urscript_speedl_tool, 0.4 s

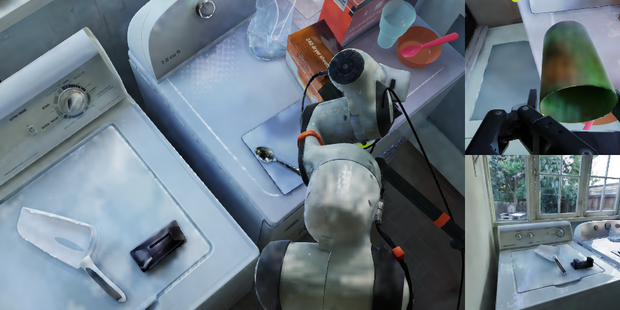R 372 1159 578, 47 85 24, -46 0 89, 73. Camera 1295, 0 94 34, 100 0 0

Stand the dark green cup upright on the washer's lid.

speedl(in_tool([0.095, 0.020, -0.104, -0.16, 0.00, -0.25]), a=5)
rq_move(156)
